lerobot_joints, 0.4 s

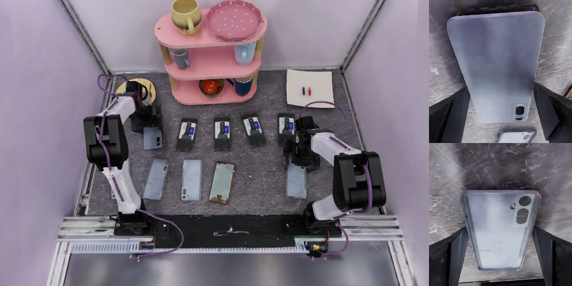R joints 4 86 43 -38 3 12, 220 -285 15, 14 -3 -99, -14 -99 1, 80. L joints 4 117 82 -41 5 -3, 403 313 25, 25 -9 -96, 8 -99 11, 80. Camera -166 -2 989, 46 4 -89, 0 -100 -4
{"right_j1.pos": 4.1, "right_j2.pos": 86.2, "right_j3.pos": 42.6, "right_j4.pos": -38.5, "right_j5.pos": 3.0, "right_j6.pos": 12.5, "right_grip.pos": 94, "left_j1.pos": 3.9, "left_j2.pos": 117.1, "left_j3.pos": 82.1, "left_j4.pos": -40.6, "left_j5.pos": 5.4, "left_j6.pos": -2.5, "left_grip.pos": 94}

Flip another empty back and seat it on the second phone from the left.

{"right_j1.pos": 4.3, "right_j2.pos": 85.1, "right_j3.pos": 44.1, "right_j4.pos": -41.0, "right_j5.pos": 3.1, "right_j6.pos": 12.7, "right_grip.pos": 79, "left_j1.pos": 2.6, "left_j2.pos": 119.1, "left_j3.pos": 84.8, "left_j4.pos": -42.1, "left_j5.pos": 4.1, "left_j6.pos": -3.1, "left_grip.pos": 79}
